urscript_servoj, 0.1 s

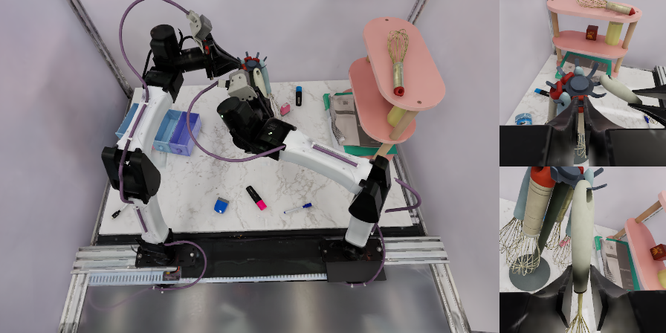R joints 58 102 101 -27 68 -3, 356 -27 352, 96 -19 -18, -8 -88 47, 21. L joints -13 109 112 -3 64 -2, 450 45 416, 22 -97 0, -97 -22 5, 6. Camera -182 3 956, 48 2 -88, -2 -100 -3
servoj([1.0135, 1.7743, 1.7640, -0.4784, 1.1896, -0.0581]) # right
rq_move(192) # right
servoj([-0.2268, 1.8977, 1.9496, -0.0539, 1.1196, -0.0383]) # left
rq_move(236) # left

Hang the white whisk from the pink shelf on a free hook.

servoj([0.9984, 1.6986, 1.5085, 0.0010, 1.1551, -0.2781]) # right
rq_move(224) # right
rq_move(248) # left
